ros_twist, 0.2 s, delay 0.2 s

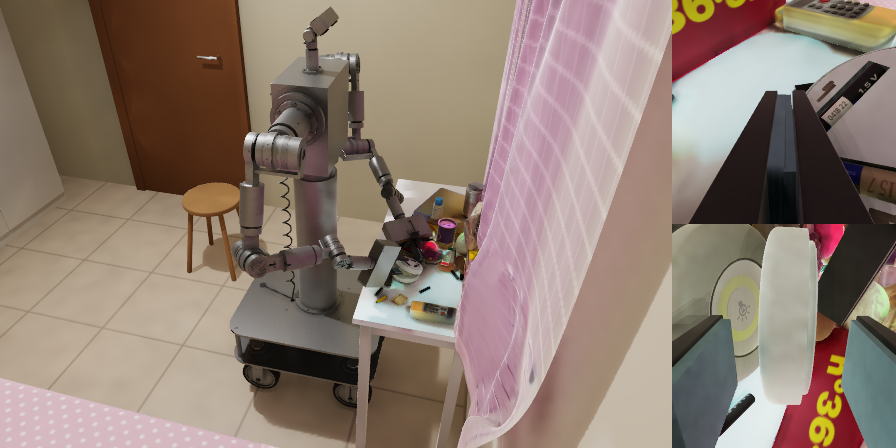R 354 -183 75, 57 68 -47, 31 35 89, 41. L 411 -108 65, 53 -75 -40, -82 -58 0, 0. Base. Camera 462 -1510 1138, -20 80 -56, 97 24 0

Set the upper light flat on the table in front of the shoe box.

right_twist: {linear: {x: 0.005, y: 0.009, z: -0.003}, angular: {x: 0.00, y: 0.00, z: 0.00}}
right_gripper: {position: 0.042}
left_twist: {linear: {x: 0.000, y: 0.000, z: 0.000}, angular: {x: 0.00, y: 0.00, z: 0.00}}
left_gripper: {position: 0.000}
cmd_vel: {linear: {x: 0.000, y: 0.000}, angular: {z: 0.00}}
